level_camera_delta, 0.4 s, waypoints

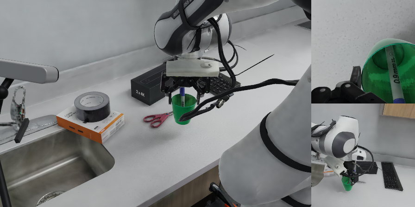R 89 515 776, -1 100 0, -100 -1 2, 77. Camera 645, 0 56 83, 100 0 0

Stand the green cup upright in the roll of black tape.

R495474501499497500460
